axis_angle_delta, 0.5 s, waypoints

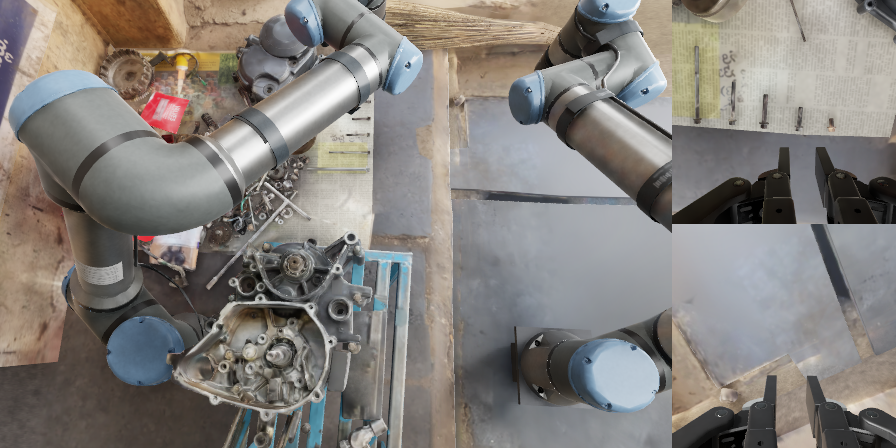R 559 -335 122, 0 0 -100, -89 45 0, 22. L 614 39 163, 1 0 -100, 100 10 1, 19. Camera 44 44 989, 25 4 -97, 5 -100 -3

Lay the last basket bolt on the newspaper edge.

right position: 0.0 0.0 0.0; gripper: 2.2
left position: -1.9 0.8 3.0; rotation: 0.68 0.73 -0.06 0.1; gripper: 2.0
